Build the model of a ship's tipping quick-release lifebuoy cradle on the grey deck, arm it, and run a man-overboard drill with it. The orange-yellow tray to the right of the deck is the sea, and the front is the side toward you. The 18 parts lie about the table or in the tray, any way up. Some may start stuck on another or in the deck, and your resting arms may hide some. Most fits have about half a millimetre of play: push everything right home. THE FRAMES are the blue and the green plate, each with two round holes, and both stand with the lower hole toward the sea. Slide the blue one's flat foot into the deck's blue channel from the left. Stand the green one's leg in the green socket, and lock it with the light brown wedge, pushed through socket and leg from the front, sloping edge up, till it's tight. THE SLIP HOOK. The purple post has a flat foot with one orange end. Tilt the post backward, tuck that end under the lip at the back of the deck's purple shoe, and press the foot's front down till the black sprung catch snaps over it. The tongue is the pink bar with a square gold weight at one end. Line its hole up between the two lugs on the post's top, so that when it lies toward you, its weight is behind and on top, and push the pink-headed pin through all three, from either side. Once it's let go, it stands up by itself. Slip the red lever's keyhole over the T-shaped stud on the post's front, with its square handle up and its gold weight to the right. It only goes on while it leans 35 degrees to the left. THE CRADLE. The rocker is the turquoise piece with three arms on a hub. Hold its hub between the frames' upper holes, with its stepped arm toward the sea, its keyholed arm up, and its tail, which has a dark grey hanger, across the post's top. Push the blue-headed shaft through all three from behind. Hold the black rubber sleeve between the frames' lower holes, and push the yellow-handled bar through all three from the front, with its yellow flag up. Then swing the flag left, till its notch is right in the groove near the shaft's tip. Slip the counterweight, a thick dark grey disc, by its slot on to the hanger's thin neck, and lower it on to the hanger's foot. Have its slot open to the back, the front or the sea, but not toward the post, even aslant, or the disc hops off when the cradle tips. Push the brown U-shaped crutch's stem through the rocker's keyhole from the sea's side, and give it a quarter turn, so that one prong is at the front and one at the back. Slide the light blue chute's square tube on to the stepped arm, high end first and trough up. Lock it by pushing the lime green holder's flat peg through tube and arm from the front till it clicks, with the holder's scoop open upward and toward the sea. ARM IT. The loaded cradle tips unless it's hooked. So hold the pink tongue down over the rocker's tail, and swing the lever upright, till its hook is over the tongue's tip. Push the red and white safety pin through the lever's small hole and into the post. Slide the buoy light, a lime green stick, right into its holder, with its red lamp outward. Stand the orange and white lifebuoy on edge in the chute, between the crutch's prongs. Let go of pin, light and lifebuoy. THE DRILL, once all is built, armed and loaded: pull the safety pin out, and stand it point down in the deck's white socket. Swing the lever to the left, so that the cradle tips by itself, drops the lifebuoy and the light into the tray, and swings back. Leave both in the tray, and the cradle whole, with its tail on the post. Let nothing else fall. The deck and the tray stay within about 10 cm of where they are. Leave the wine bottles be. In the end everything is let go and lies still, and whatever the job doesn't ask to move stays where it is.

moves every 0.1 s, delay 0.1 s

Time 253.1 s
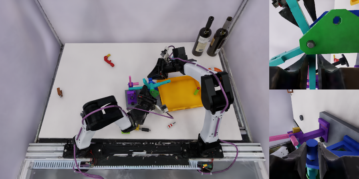C560 R517713394413547516548587505020 L513706376539506592494600496012

R501500491
R501500493
R501500494
R501500495
R501500495
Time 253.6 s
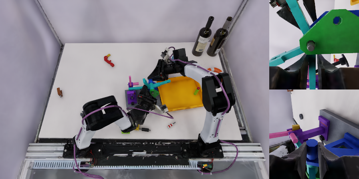C560 R517712393413547517548587505020 L513706376539506592494600496012

R501500495
R501500495
R501500496
R501500497
R500501497
R500501497
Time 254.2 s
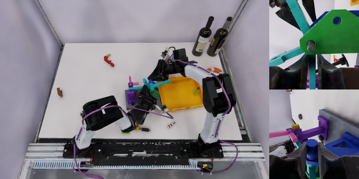C560 R517712393414548518549587506020 L513706376540506592494600496012

R500501497
R500501497
R500501497
R500501497
R500501497
R500501498
R500501498
R501501496499499503490
R502501495499500506490
R501501494499500503490
R500502494499499499490
R500502494498498498490
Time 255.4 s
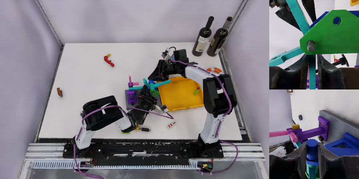C560 R517712393414546519549587508020 L513706376540506591494600496012

R500502494498498498490
R500501494
R500501495
R500501495
R500501495
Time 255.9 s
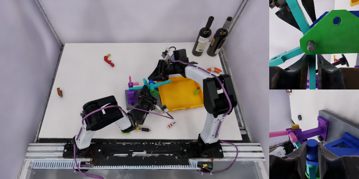C560 R517712393414548519550586508020 L513706376540506591494600496012

R500501495
R500501495
R500501495
R500501495
R500501495
R500501495
R500501495
R500501497499499500514 L499500500500500500514
R500500500500500500514 L499500500500500500505
R500500500500500500513
R500496506
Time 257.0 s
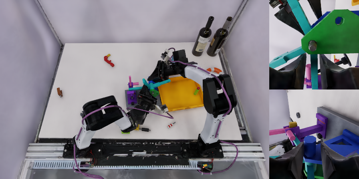C560 R517714390415550516551586507032 L512705377539505592495600497017

R500495508502502502500 L501502499
R500495508501502502500 L501502499
R500495508501502502500 L501502499
R500495507501502502500 L501502499
R500495507501502502500 L501502499
R500495507502502502500 L500502499
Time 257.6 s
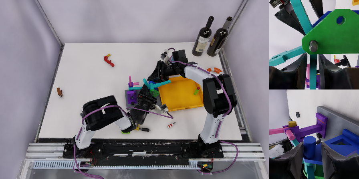C560 R517713391415549517551586507032 L512705377539505592495600497017

R500496506 L500502499
R500497504 L500502499
R500499502
hold
hold
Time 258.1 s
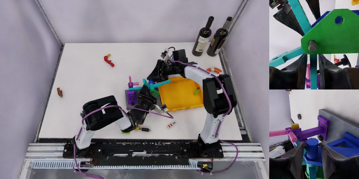C560 R516712392414548518550586508032 L512706377539505592495600496017

hold
hold
R500501499499500499467
R500501499499500499467
R500501499499500500478
